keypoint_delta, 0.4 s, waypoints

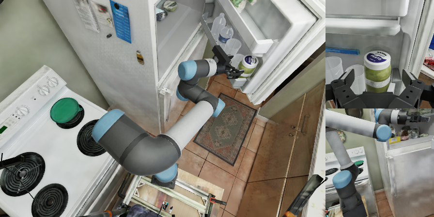R 346 616 545, 89 27 36, 37 0 -93, 85. Camera 1074, 0 89 45, 100 0 0

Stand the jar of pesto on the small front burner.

R574531547525475485504475469
